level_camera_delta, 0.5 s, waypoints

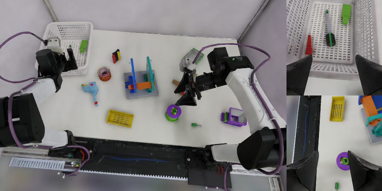R 141 605 311, -88 47 -5, 6 22 97, 57. L -376 696 552, -12 39 91, 99 0 13, 84. Camera 829, 1 89 46, 100 -1 0

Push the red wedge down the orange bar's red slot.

R500500501499500499499 L488483512507493501501
